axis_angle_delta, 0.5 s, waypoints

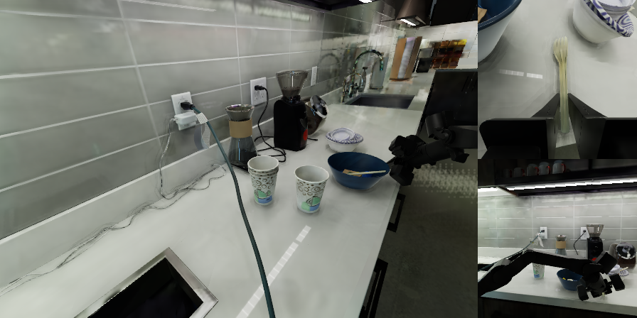R 641 -75 18, 68 28 -68, 67 -62 41, 7. Camera 10 415 404, 88 7 -46, 4 -100 -8

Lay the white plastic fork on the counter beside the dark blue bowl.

position: 0.0 0.0 -0.2; rotation: 0.36 0.19 -0.92 0.8; gripper: 2.2
